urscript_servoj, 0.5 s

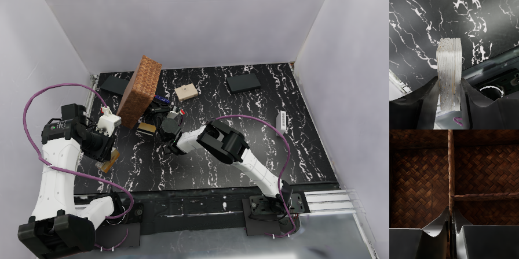R joints 57 143 88 75 35 110, 407 190 205, 90 34 27, 4 56 -83, 3. L joints 9 60 60 -73 13 37, 179 318 171, 31 -18 -93, -49 -87 1, 25. Camera -153 11 868, 51 -2 -86, -6 -100 -1
servoj([0.9969, 2.5004, 1.5328, 1.3015, 0.6121, 1.9239]) # right
rq_move(246) # right
servoj([0.1589, 1.0417, 1.0413, -1.2730, 0.2206, 0.6492]) # left
rq_move(183) # left

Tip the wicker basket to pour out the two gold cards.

servoj([0.9969, 2.5037, 1.5246, 1.2949, 0.6117, 1.9218]) # right
rq_move(255) # right
rq_move(202) # left
